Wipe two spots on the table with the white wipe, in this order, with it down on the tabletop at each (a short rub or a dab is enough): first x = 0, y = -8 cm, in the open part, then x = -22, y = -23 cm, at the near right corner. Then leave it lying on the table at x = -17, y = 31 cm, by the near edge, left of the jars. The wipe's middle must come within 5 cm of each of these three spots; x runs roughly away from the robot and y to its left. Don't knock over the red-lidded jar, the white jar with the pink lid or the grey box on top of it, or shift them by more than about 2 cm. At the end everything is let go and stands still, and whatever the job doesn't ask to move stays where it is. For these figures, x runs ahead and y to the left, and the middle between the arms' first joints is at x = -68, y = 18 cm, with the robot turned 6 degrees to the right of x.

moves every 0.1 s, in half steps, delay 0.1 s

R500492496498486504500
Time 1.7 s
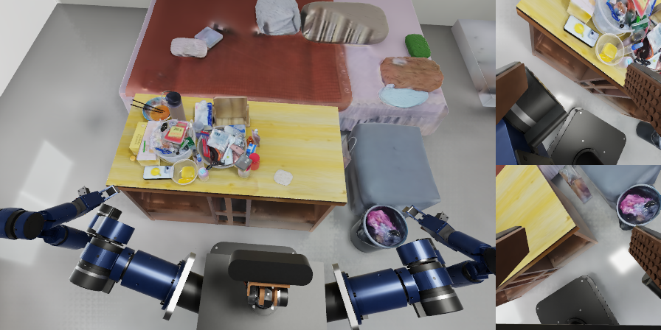C562 R641724319504583556575534443077 L384724336505584554584467544075

R497482492494472506500
R497456482497448512500
R498436468497426516500
R501412462507418520500
R504400450514416523500
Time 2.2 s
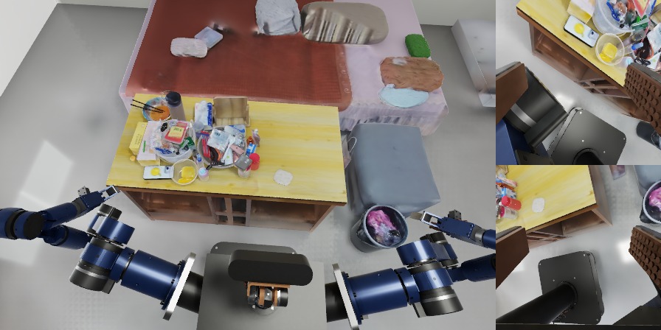C562 R640711312464582545589545489077 L384724336505584554584467544075

R506392445528418524500
R512392437536420524500
R511398435548422523500
R511406429556428522500
R511426425565432517500
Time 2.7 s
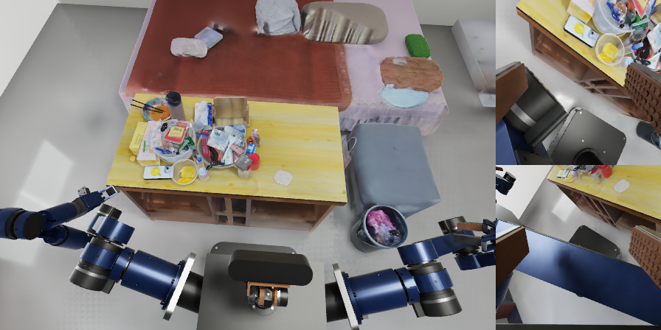C562 R643683293420555525555548568077 L384724336505584554584467544075

R513446421573434515500
R511474425579440511500
R511500431583448506500
R512522449588454500500
R512540467590460496500
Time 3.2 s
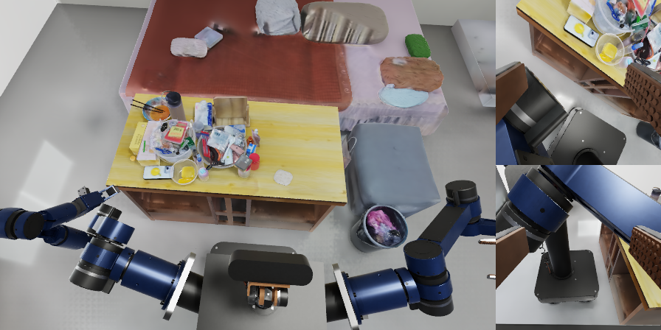C562 R647679275408537511505483599077 L384724336505584554584467544075

R505550490590468498500
R503556508590472498500
R494554526592476498500
R487554539592478498500
R479558546592478496500
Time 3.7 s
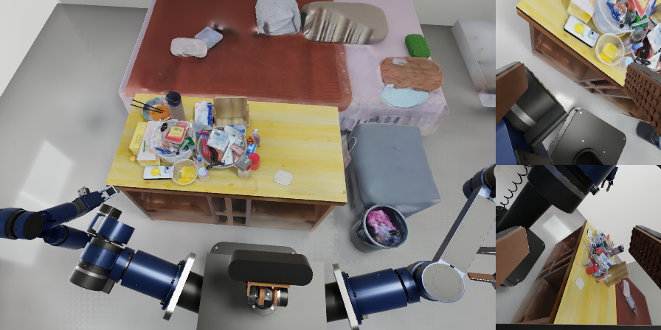C562 R646694278405529515483416552077 L384724336505584554584467544075

R474562554590480494500
R465566567588480492500
R459570575585480488500
R452570584581480486500
R446570588577478487500
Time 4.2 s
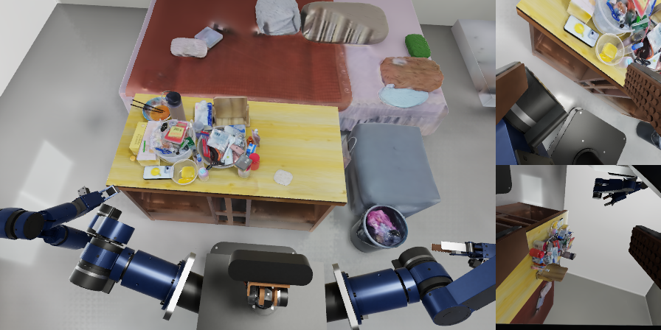C562 R637713296405526517470409472077 L384724336505584554584467544075

R440568586575472483500
R436568583573466481500
R433570581573460477500
R431572579572458473500
R431572579570454471500
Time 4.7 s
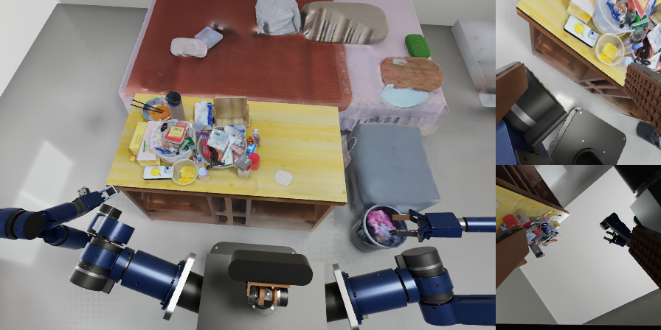C562 R620734318408538506476456413077 L384724336505584554584467544075

R431572577566452469500
R427572575566450467500
R425570573566448465500
R427568575566446465500
R429570573566444465500
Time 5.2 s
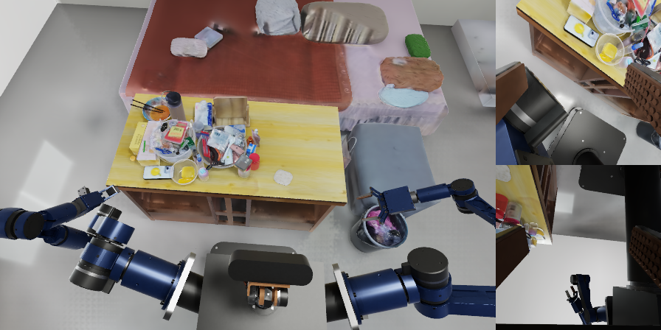C562 R603756338426567497520518404077 L384724336505584554584467544075

R429572571564444465500
R431574571562444468500
R429572569562442470500
R429570569562442470500
R427568567562440472500
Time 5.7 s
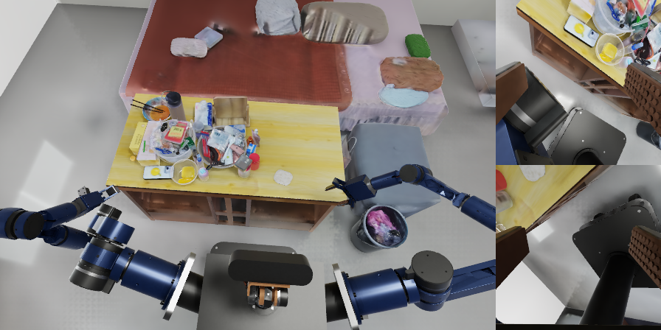C562 R586776359451586512574549453077 L384724336505584554584467544075

R422566566560438476500
R424566565558438476500
R428568565556438474500
R430568565554438474500
R432568563552440472500
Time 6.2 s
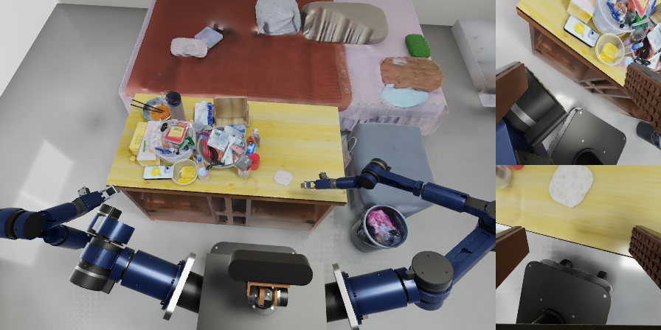C562 R568794379460584536590530530077 L384724336505584554584467544075

R439558550544448477500
R445548540537456481500
R458534523525470486500
R467520510516480493500
R480512501508490497500
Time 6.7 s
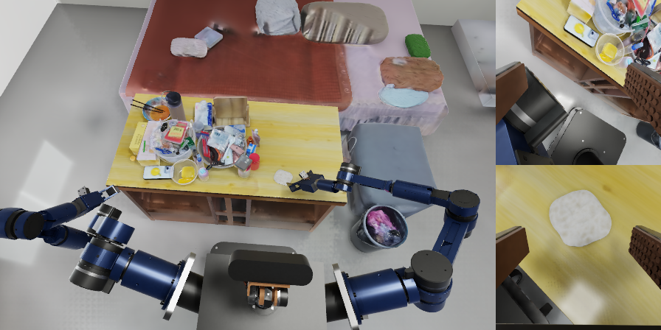C562 R556805391459578548576500565077 L384724336505584554584467544075

R492504497
R496500496
R496502496
R496502496
R498502494
R498500496
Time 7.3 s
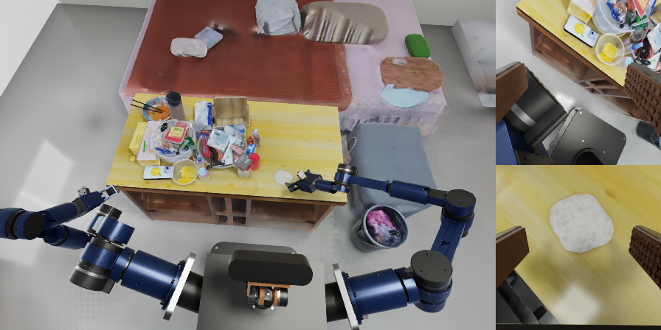C562 R556806391459578548575499566077 L384724336505584554584467544075

hold
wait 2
R488506501500496500486
R476512500500490500486
R462520501498486500477
R454528505498486500488
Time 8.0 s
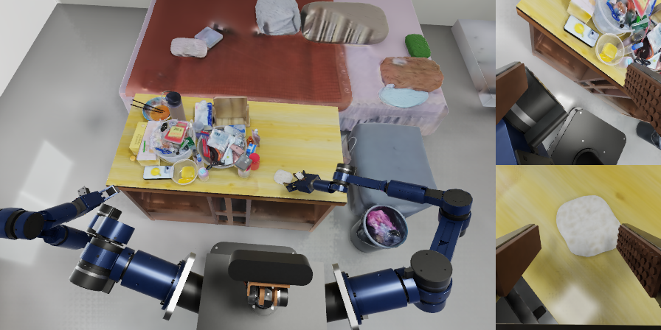C562 R551808391456578545570499571057 L384724336505584554584467544075

R454530505500486500484
R456528503500486500491
R472530506498494502495
R484532507
R492524505
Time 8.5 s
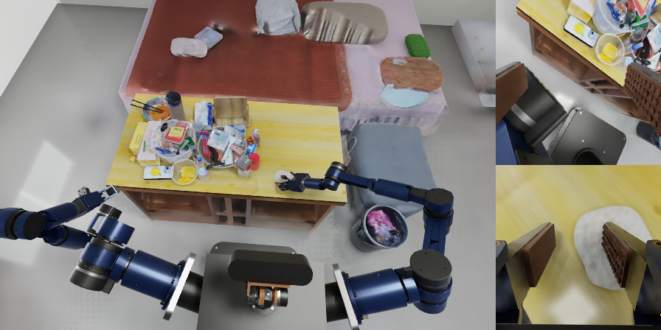C562 R542816393452578540564500577040 L384724336505584554584467544075

R494514500
R498504498500500500487
R502498498500500500487
R502496500500500500477
R502498500500500500486
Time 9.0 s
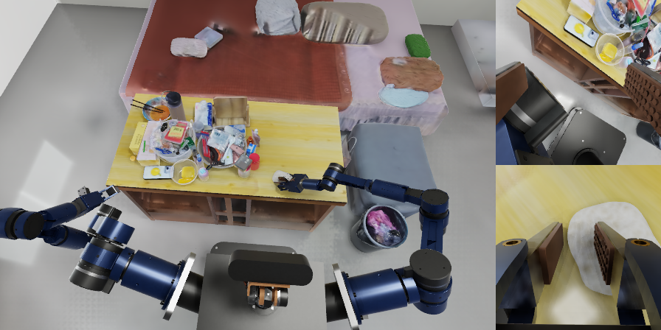C562 R541817393451577540564500577021 L384724336505584554584467544075

R502498498500500500480
R500500498500500500488
R500500500500500500492
R500500500500500500492
R500500500500500500492
hold
R508496522500506500492
R517492543500514500492
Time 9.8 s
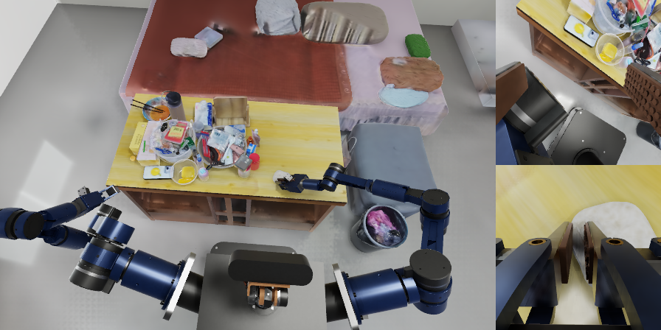C562 R542817394452578541565500576009 L384724336505584554584467544075

R531488576500526500492
R541484603502534498492
R542488613502536498492
R542496615500536500492
R542508613500536500492
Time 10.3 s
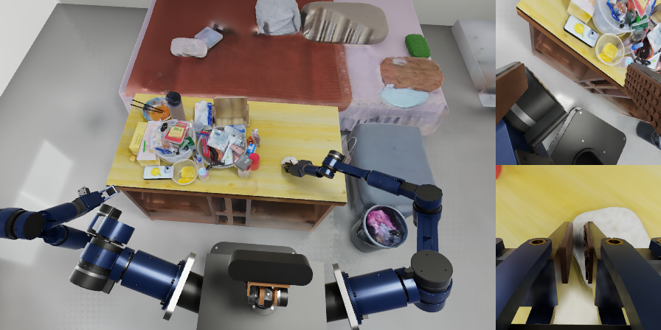C562 R554815421468578554586500552009 L384724336505584554584467544075

R542518609500536500492
R528512578500526500492
R522502553500518500492
R500500502500508500492
R481500457
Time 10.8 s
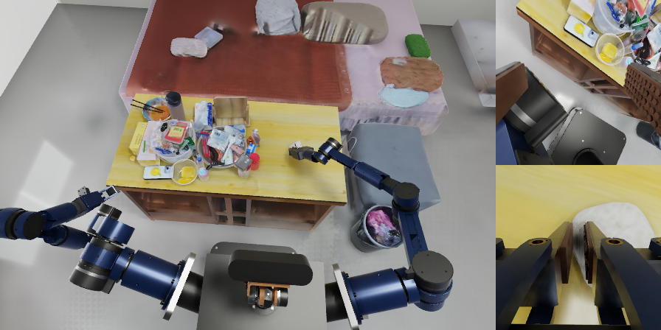C562 R561817439481578560595500531009 L384724336505584554584467544075

R506500470
R538498495
R520500527
R487500549
R497496512
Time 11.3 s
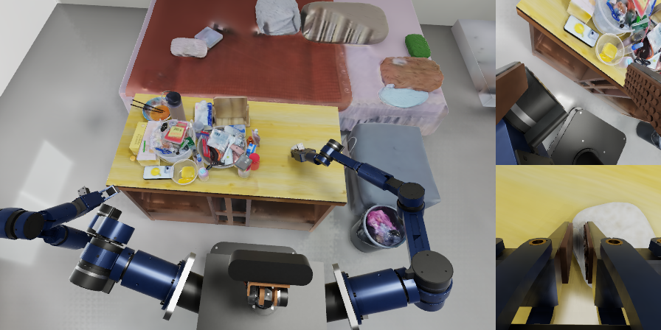C562 R563817440481578560595499532009 L384724336505584554584467544075

R516494473500504502492
R544490445500506500492
R563484425498506498492
R571488419498506498492
R570496417498508498492
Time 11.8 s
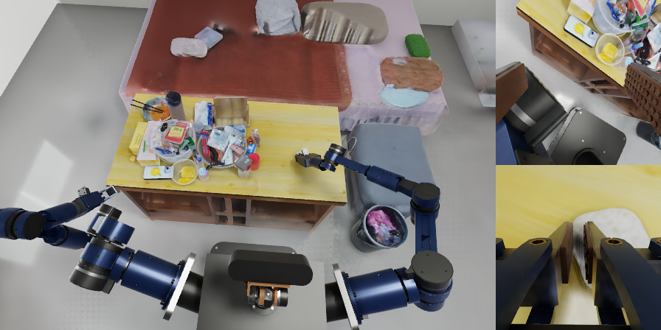C562 R573814424483578560596500527009 L384724336505584554584467544075

R572500415498508498492
R572500413498506500492
R572504413498506498492
R572508415498508498492
R568512415498508500492
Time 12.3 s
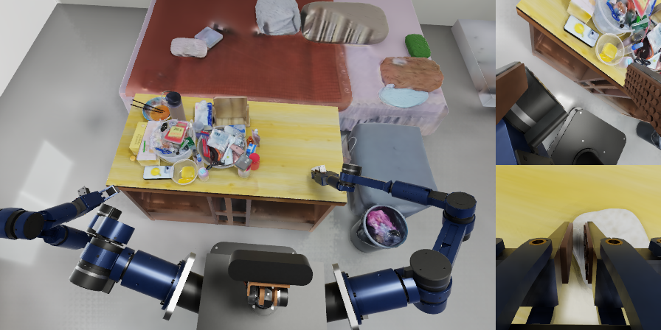C562 R591815400488580559598500520009 L384724336505584554584467544075

R568516417498508498492
R552510438498506498492
R537504457
R495502488
R457500513
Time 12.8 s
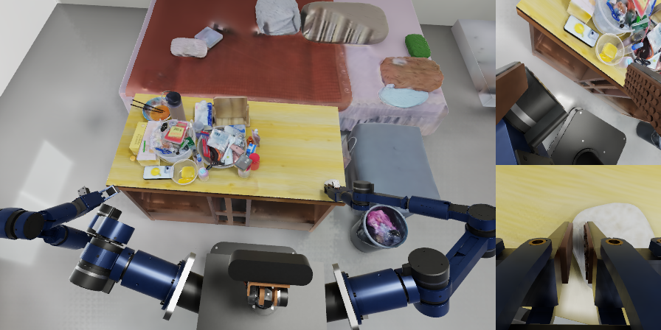C562 R602817386492580559599499515009 L384724336505584554584467544075

R465500490
R489500463
R525500484
R549500515
R513494513500498500492
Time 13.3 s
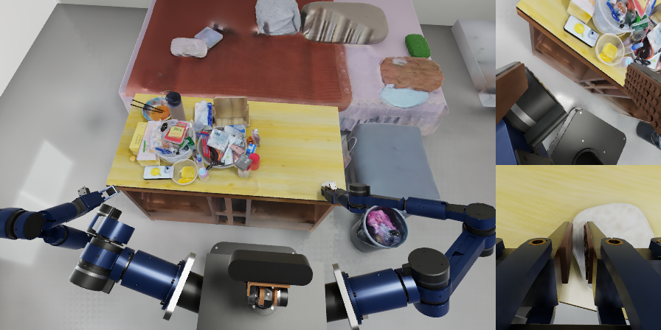C562 R601817385490580559599500516009 L384724336505584554584467544075

R466488500502496500492
R415488492504488500492
R385490486504482502492
R370494483504478504492
R369498485504478502492
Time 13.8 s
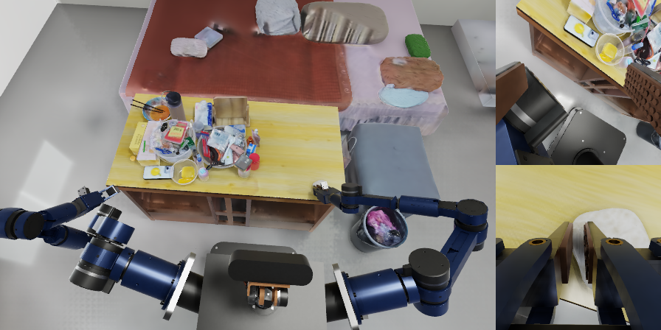C562 R580814383483578560596500527009 L384724336505584554584467544075

R369500485504480502492
R367500485504480502492
R369500485504478502492
R367498485504478504492
R369498487504480504492
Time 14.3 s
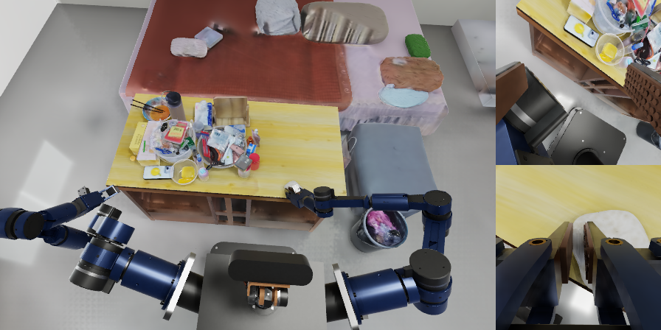C562 R546814380471576559589499545009 L384724336505584554584467544075

R369500489504480504492
R367500489504478504492
R369498491504478504492
R369498493504480504492
R369500495504480502492
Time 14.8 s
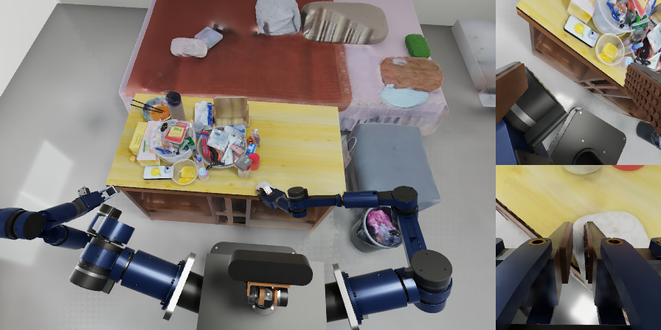C562 R510814379457572555579500562009 L384724336505584554584467544075

R370502501504478504492
R370504507502478504492
R379508520502480504492
R382510530504482504492
R414508528502488504492
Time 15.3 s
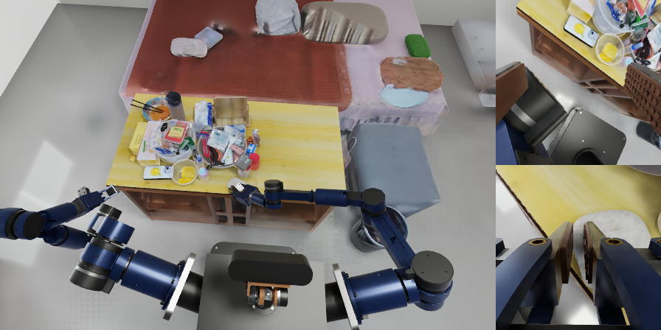C562 R477816384445569547564499576009 L384724336505584554584467544075

R441504520500492504492
R473502512
R496502504
hold
hold
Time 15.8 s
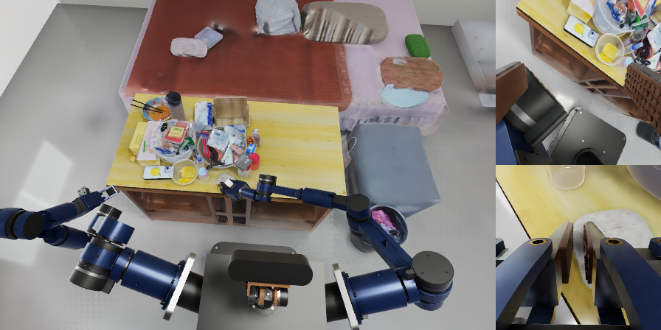C562 R469816387442568546562499579009 L384724336505584554584467544075

hold
R496500496500500500514
R496498496500500500512
R498490494500500500523
R499484492500500502515
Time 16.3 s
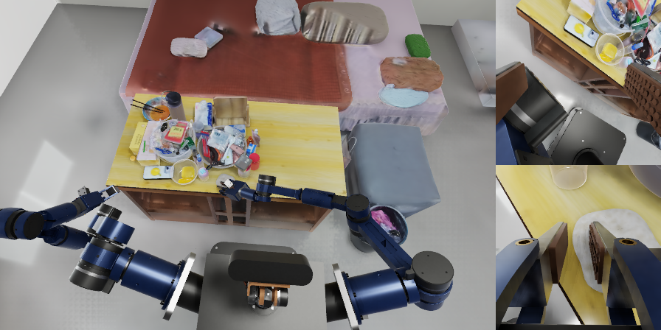C562 R468816385442568545562500579024 L384724336505584554584467544075

R514474477502500504524
R530468466504500502517
R543468457504500502525
R553472448502500504517
R543482459502498502523
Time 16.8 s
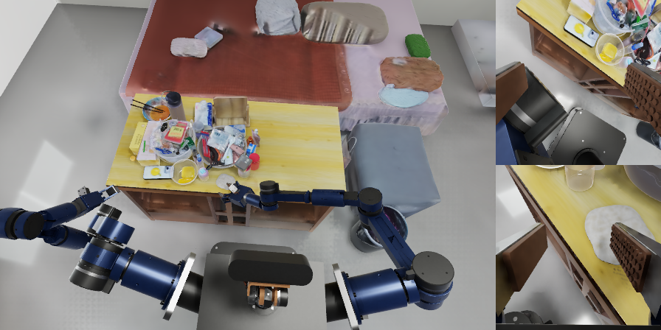C562 R477808375440565547562500579061 L384724336505584554584467544075

R534490472502500502515
R517496485500500502509
R504500498
hold
hold
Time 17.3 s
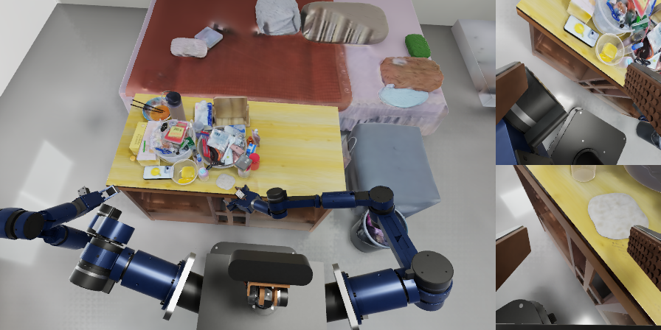C562 R481807371439564547562500579075 L384724336505584554584467544075

hold
hold
hold
hold
hold
